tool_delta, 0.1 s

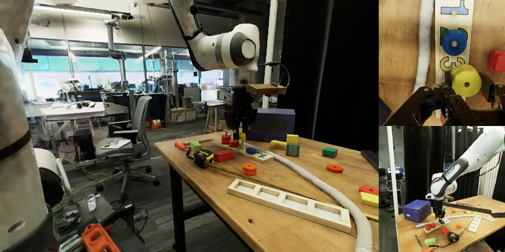R 173 180 629, -1 100 1, -84 0 -54, 36. Camera 246, -1 22 98, 100 3 0

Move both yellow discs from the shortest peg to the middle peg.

R500495504499502501464
